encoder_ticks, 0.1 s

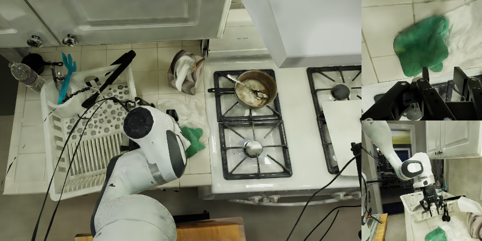R joints -18 -7 7 -152 -28 154 111, 448 -101 149, 13 -23 -96, 98 -8 16, 40. Camera 254 -98 975, 28 -2 -96, -8 -100 0
1844,1968,2132,317,1730,3795,3309,40

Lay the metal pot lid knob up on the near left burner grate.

1875,1908,2184,300,1709,3723,3366,40
